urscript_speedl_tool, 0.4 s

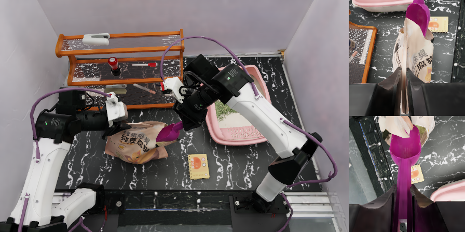R 32 662 364, -56 83 -2, 26 20 94, 20. L -153 656 358, 84 47 27, 21 18 -96, 7. Camera 934, -1 86 51, 100 1 0

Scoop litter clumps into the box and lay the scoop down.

speedl(in_tool([0.011, 0.007, 0.020, 0.01, -0.03, 0.03]), a=5) # right
rq_move(255) # right
speedl(in_tool([0.001, 0.002, 0.001, 0.00, 0.00, 0.00]), a=5) # left
rq_move(255) # left
